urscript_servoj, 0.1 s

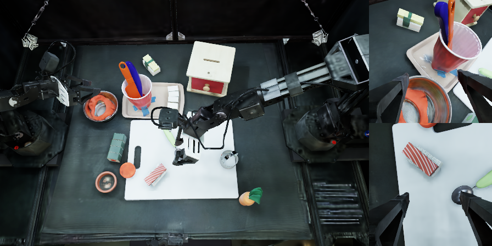R joints 5 7 25 25 25 -4, -84 -7 113, -22 53 -81, 95 -8 -31, 60. L joints 33 -55 81 -29 -1 5, 131 259 141, 47 -76 -45, -67 -64 37, 60. Camera -309 -28 843, 40 -1 -91, -2 -100 0
servoj([0.0802, 0.1240, 0.4296, 0.4368, 0.4419, -0.0723]) # right
rq_move(0) # right
servoj([0.5692, -0.9529, 1.4103, -0.5137, -0.0133, 0.0836]) # left
rq_move(0) # left

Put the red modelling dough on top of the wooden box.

servoj([0.0763, 0.2653, 0.1568, 0.3400, 0.6492, -0.0222]) # right
